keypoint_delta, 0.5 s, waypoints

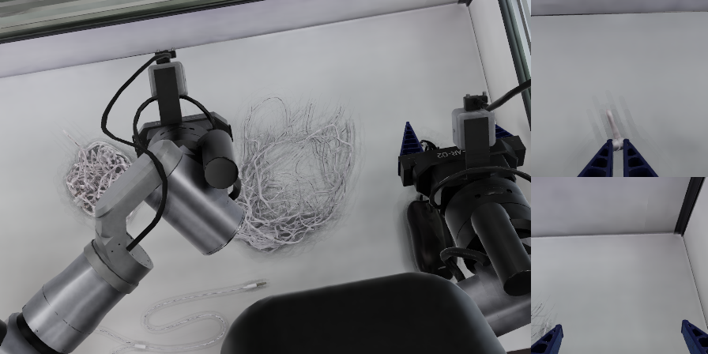R 223 983 242, -14 58 80, 98 0 18, 83. L -112 1074 266, -10 83 54, 99 0 17, 9. Camera 1122, 0 99 17, 100 0 0

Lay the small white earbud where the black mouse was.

R500500500496500499504500501 L475499511561500481581500505
